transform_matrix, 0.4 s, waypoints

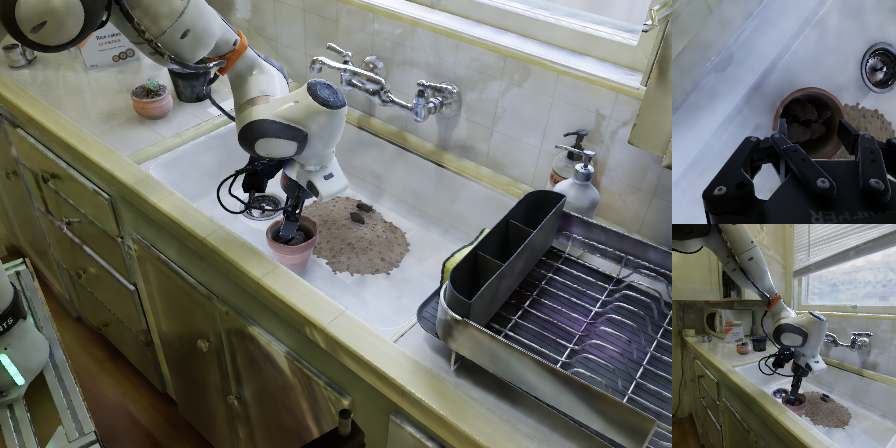R 548 16 135, -8 32 -95, 62 76 20, 58. Camera 91 -843 918, 43 64 -63, 83 -56 0
matrix: -0.780 0.621 -0.078 0.548 0.571 0.757 0.317 0.016 0.256 0.202 -0.945 0.135; gripper: 0.058

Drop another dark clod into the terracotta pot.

matrix: -0.789 0.610 -0.074 0.538 0.561 0.765 0.317 0.014 0.250 0.208 -0.946 0.141
